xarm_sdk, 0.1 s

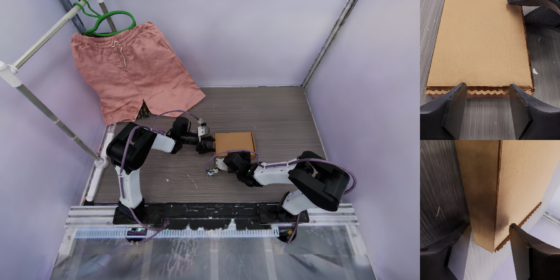R 262 -164 27, 74 2 -67, 67 3 74, 43. L 317 -18 50, 3 -96 -27, -100 -4 0, 51. Camera -116 -7 855, 49 1 -87, -1 -100 -1
right.set_servo_cartesian([262.4, -163.9, 26.8, 132.4, 0.4, 92.2])
right.set_gripper_position(409)
left.set_servo_cartesian([317.2, -17.6, 49.7, 179.0, -74.3, -87.0])
left.set_gripper_position(481)

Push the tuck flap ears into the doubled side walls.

right.set_servo_cartesian([263.5, -164.1, 31.9, 132.9, 0.7, 92.3])
right.set_gripper_position(412)
left.set_servo_cartesian([317.5, -18.7, 51.6, 179.9, -74.7, -87.7])
left.set_gripper_position(473)
